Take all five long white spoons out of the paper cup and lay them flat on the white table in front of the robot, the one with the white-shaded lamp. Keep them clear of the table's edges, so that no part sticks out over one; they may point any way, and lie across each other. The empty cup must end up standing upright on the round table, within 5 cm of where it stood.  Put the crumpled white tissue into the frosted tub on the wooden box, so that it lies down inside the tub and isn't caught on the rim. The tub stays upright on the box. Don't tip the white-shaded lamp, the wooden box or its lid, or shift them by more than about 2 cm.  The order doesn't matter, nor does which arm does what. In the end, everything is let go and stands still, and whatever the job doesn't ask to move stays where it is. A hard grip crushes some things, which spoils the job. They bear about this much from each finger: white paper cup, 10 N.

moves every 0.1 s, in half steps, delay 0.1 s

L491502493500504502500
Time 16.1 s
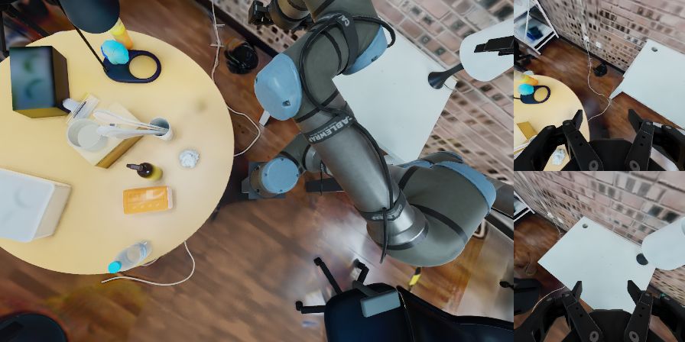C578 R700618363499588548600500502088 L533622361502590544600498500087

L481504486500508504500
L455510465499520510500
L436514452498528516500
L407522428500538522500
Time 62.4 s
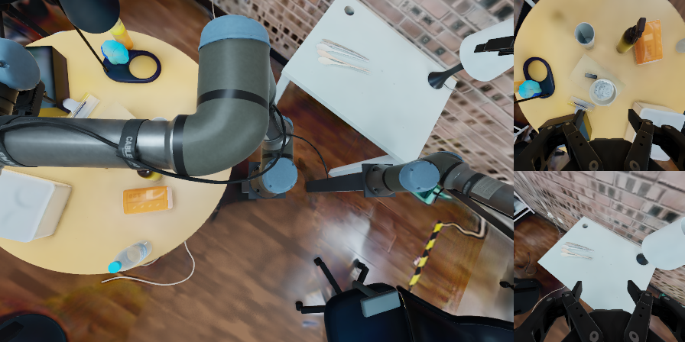C578 R700618363499588548600500502088 L381660304500600500492500400087

done
